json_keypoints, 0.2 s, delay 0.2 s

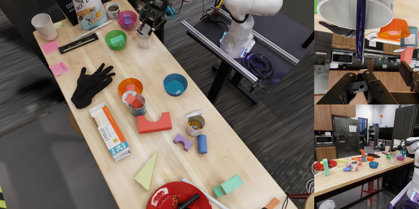R 432 -265 171, 88 22 -43, -26 97 -2, 46. Camera 934 366 976, -31 -33 -89, -74 68 0
{"arm": {"points": [326.9, -291.6, 222.3, 440.5, -296.5, 171.9, 423.7, -233.1, 170.6]}}

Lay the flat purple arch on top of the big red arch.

{"arm": {"points": [358.8, -236.4, 232.4, 466.6, -266.0, 163.1, 441.7, -161.3, 163.3]}}
